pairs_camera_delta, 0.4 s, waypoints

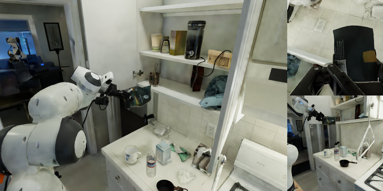R -84 22 994, 75 40 53, -59 3 81, 56. Camera 895, 0 -92 -39

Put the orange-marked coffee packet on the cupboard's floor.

position x=+94 y=-101 z=-5 rotation rx=+0.6 ry=+2.1 rz=+2.3 grip=-40
